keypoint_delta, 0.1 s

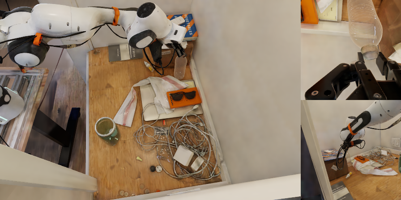R 167 752 647, 53 84 14, -26 1 97, 27. Camera 946, 0 89 45, 100 0 0

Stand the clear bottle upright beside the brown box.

R500500500499500505501500496
